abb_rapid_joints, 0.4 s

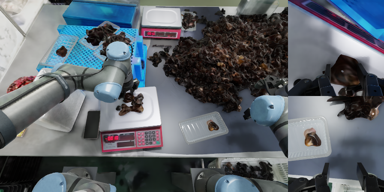R joints -97 -66 -131 -72 90 -16, 285 -471 177, 0 0 -100, 16 -99 0, 45. L joints -101 -92 -120 -58 90 -48, 410 88 121, 0 0 -100, 58 -81 0, 44. Camera 75 2 759, 46 0 -89, 1 -100 0
T_ROB_R: MoveAbsJ [-96.8,-66.4,-131.4,-72.3,90.2,-16.3], vmax, fine, tool0;
T_ROB_R: g_MoveTo 44.9;
T_ROB_L: MoveAbsJ [-101.1,-91.8,-120.4,-57.8,90.2,-47.5], vmax, fine, tool0;
T_ROB_L: g_MoveTo 44.1;

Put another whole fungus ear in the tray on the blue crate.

T_ROB_R: MoveAbsJ [-76.9,-69.6,-126.6,-73.8,90.3,3.5], vmax, fine, tool0;
T_ROB_R: g_MoveTo 45.4;
T_ROB_L: MoveAbsJ [-101.1,-89.5,-117.2,-63.5,90.2,-47.5], vmax, fine, tool0;
T_ROB_L: g_MoveTo 3.6;
